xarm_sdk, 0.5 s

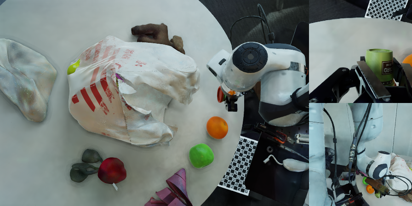R 340 82 82, -10 -1 -99, -38 93 3, 43. Camera 472 361 1045, 7 -16 -98, -91 -41 0
arm.set_servo_cartesian([339.6, 81.9, 82.0, 178.4, -5.5, -157.6])
arm.set_gripper_position(414)

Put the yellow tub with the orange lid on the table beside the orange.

arm.set_servo_cartesian([334.2, 76.1, 38.9, 179.1, -5.1, -160.0])
arm.set_gripper_position(32)
